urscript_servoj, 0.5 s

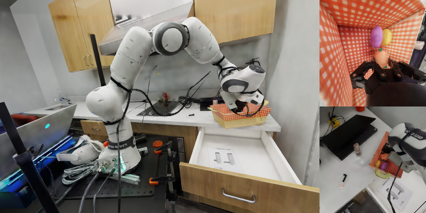R joints -4 39 22 -100 28 139 -13, 636 282 233, -4 54 -84, -7 84 54, 45. Camera 268 -541 573, -11 96 -27, 99 8 -13
servoj([-0.0677, 0.6786, 0.3926, -1.7415, 0.4888, 2.4201, -0.2213])
rq_move(124)

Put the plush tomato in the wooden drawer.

servoj([-0.1167, 0.4522, 0.3817, -1.7417, 0.4133, 2.1808, -0.2115])
rq_move(241)
